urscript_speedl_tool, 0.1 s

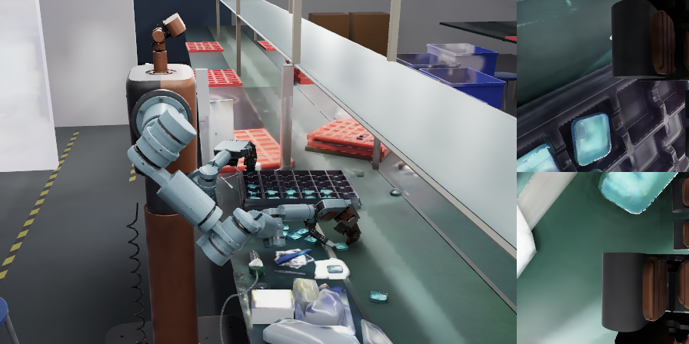R 258 837 1650, 26 79 -55, -96 14 -26, 46, tips -72 -72 109, -82 -128 117, -60 -141 115, -14 -82 62, 5 -93 54. L -35 741 2073, 21 97 9, -3 -9 100, 57, tips -73 73 108, -83 140 115, -59 151 113, -12 83 61, 8 92 53. Camera 853, 0 34 94, 100 0 0

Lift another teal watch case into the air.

speedl(in_tool([-0.005, -0.003, -0.002, 0.02, 0.02, 0.01]), a=5) # right
rq_move(197) # right
set_thumb([0.000, 0.000, 0.000]) # right
set_index([0.000, 0.000, 0.000]) # right
set_middle([0.019, 0.044, -0.012]) # right
set_ring([0.000, 0.000, 0.000]) # right
set_little([0.000, 0.000, 0.000]) # right
speedl(in_tool([0.000, 0.000, 0.000, 0.00, 0.00, 0.00]), a=5) # left
rq_move(151) # left
set_thumb([0.000, 0.000, 0.000]) # left
set_index([0.000, 0.000, 0.000]) # left
set_middle([0.000, 0.000, 0.000]) # left
set_ring([0.000, 0.000, 0.000]) # left
set_little([0.000, 0.000, 0.000]) # left
